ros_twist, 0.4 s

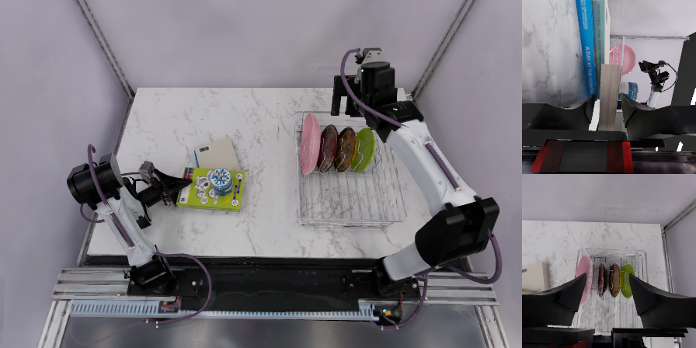R 431 -214 290, 86 3 -51, 3 -100 -1, 84. L 294 270 54, 62 -78 -7, 5 -6 100, 53. Camera -172 16 928, 51 2 -86, 1 -100 -2

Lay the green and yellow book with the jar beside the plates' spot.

right_twist: {linear: {x: 0.000, y: 0.000, z: 0.000}, angular: {x: 0.00, y: 0.00, z: 0.00}}
right_gripper: {position: 0.084}
left_twist: {linear: {x: 0.001, y: 0.001, z: -0.001}, angular: {x: 0.00, y: 0.00, z: -0.01}}
left_gripper: {position: 0.000}
